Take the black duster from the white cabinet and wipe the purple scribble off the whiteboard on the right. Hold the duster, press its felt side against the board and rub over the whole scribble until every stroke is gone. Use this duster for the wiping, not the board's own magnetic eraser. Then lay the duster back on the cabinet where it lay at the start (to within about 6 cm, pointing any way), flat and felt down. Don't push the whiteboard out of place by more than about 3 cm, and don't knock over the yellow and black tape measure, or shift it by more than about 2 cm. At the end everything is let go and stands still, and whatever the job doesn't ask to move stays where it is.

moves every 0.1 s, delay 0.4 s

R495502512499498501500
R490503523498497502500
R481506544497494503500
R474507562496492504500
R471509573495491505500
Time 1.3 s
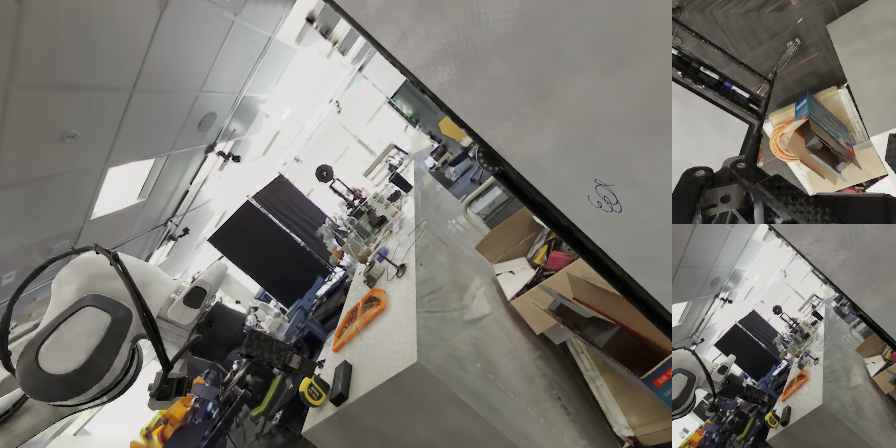C504 R442538354522597507440508579088e340467268

R471510578494490506500
R472512580494490507500
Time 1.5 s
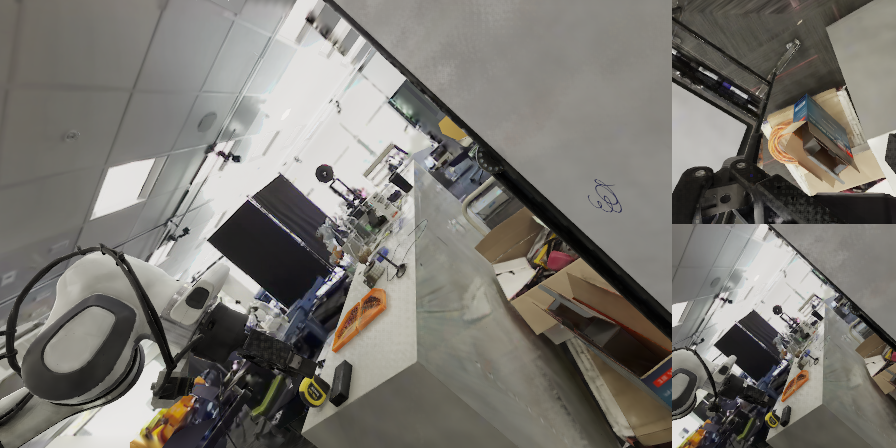C504 R441539357521598506438508578088e341466268

R472513580494490508500
R472515579493490508500
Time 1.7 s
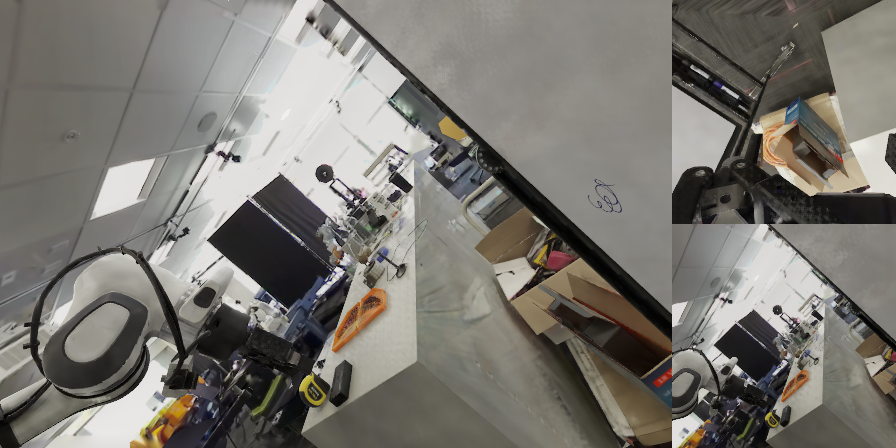C504 R437540364520598505434509575088e344464271

R471515579493490509500
R471517578492489509500
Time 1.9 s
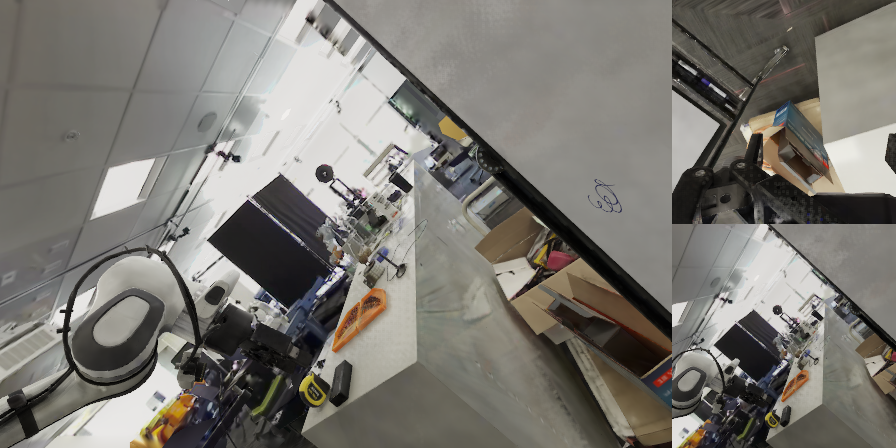C504 R432542375518598503430510571088e349461276

R471517576491488509500
R473519575490487508500
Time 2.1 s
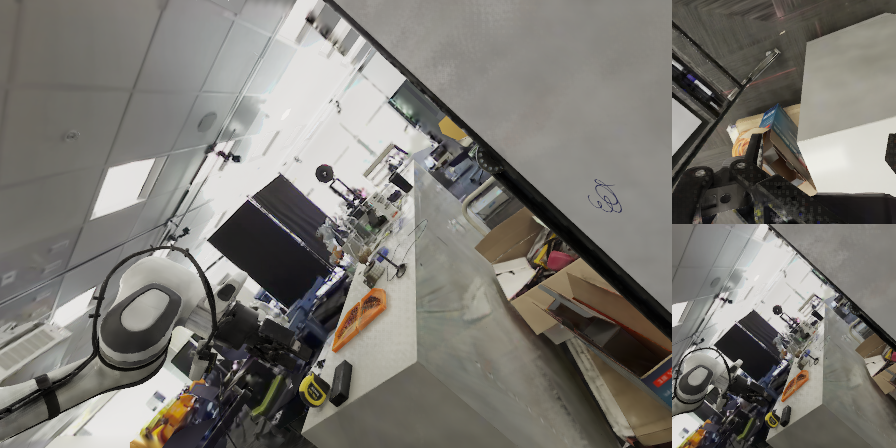C504 R428544385516599502426511566088e356458283

R474521575490487508500
R475524575489486508500
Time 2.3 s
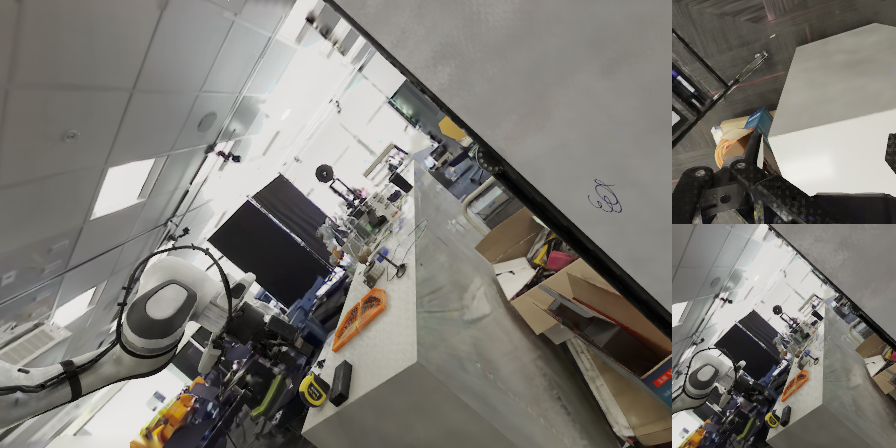C504 R423546396512599500421509561088e362457291

R475526574489485508500
R476530573488484509500
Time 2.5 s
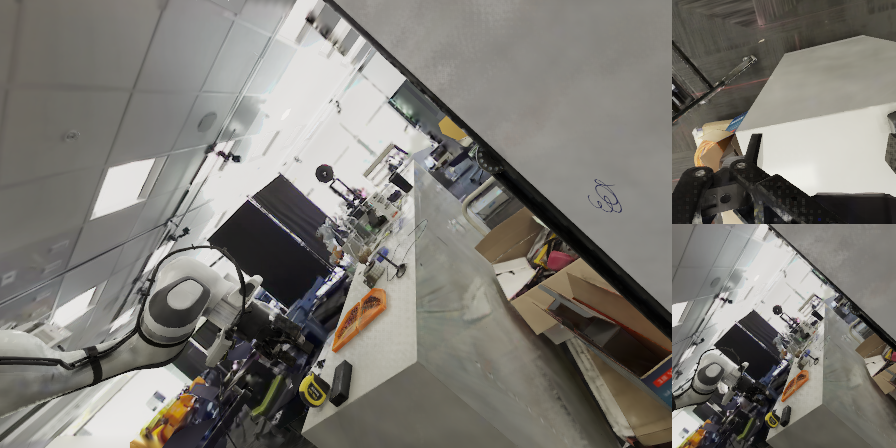C504 R418549406508600497417508555088e369456299

R477534573488483509500
R481534565488483509500
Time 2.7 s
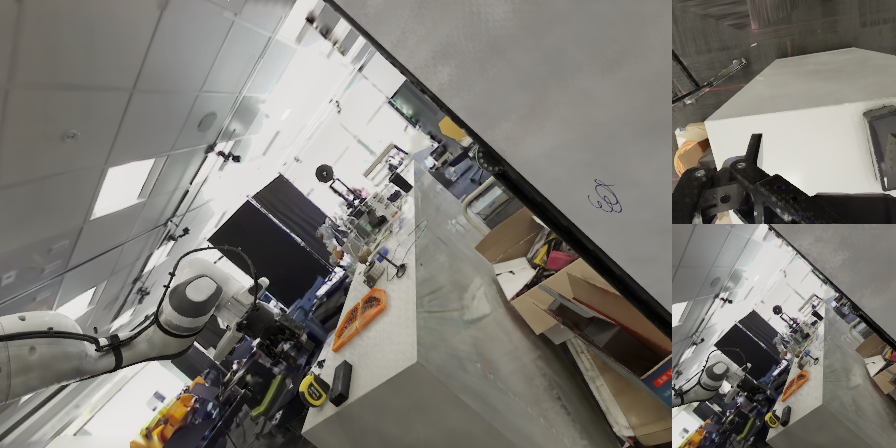C504 R413553416505600493413507548088e377458309

R484534558489483509500
R490528546492488507500
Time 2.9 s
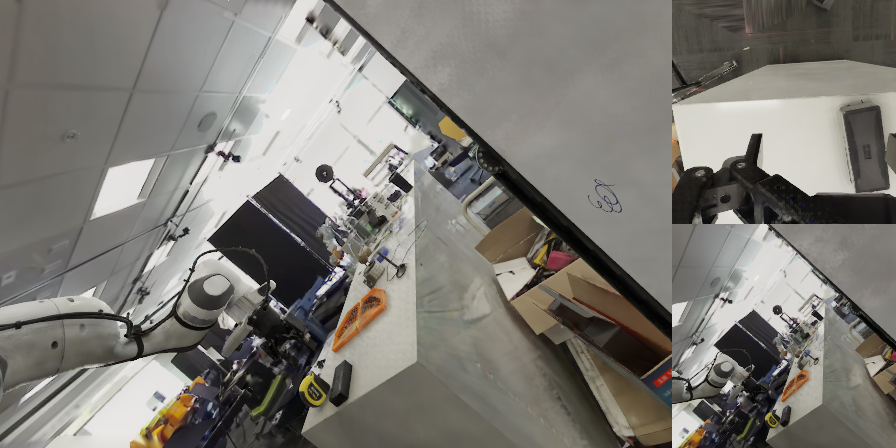C504 R409557426502599489409506540088e384461319

R494521536495492504500
R499510523497496502500
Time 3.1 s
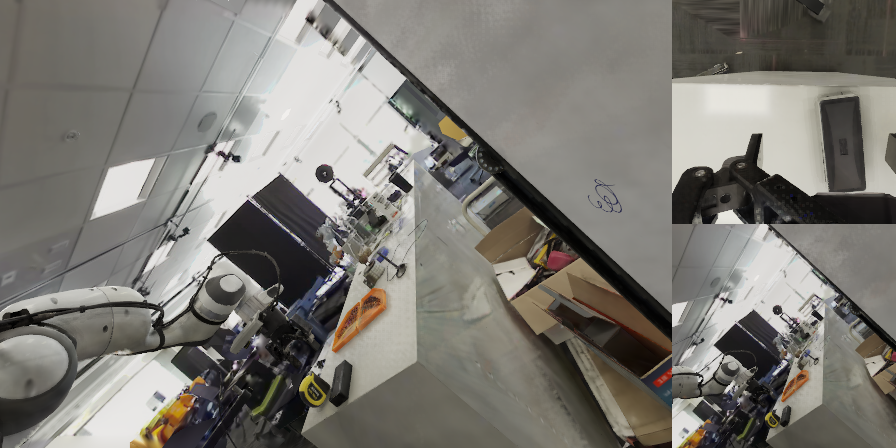C504 R405562435499599483405504532088e390467330

R501500514498497501500
R503494507
